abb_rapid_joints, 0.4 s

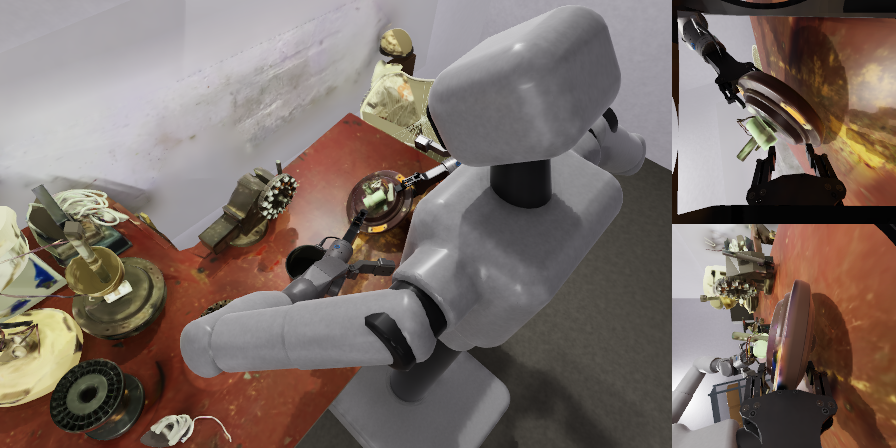R joints -22 52 -9 -86 88 48 40, 306 -221 86, 38 87 -32, -6 -33 -94, 61. L joints -57 37 118 -100 42 17 14, 327 -79 78, 36 -86 -36, 3 40 -92, 46. Camera -69 397 975, 40 -39 -83, -71 -71 -1
T_ROB_R: MoveAbsJ [-22.2,51.9,-8.8,-86.5,88.2,47.8,40.2], vmax, fine, tool0;
T_ROB_R: g_MoveTo 60.7;
T_ROB_L: MoveAbsJ [-57.1,37.4,118.4,-99.9,41.7,17.2,14.4], vmax, fine, tool0;
T_ROB_L: g_MoveTo 45.9;

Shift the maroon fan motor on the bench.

T_ROB_R: MoveAbsJ [-21.1,51.2,-9.9,-85.0,87.1,47.3,41.0], vmax, fine, tool0;
T_ROB_R: g_MoveTo 45.3;
T_ROB_L: MoveAbsJ [-56.9,37.3,118.5,-99.8,41.7,17.0,14.6], vmax, fine, tool0;
T_ROB_L: g_MoveTo 44.5;
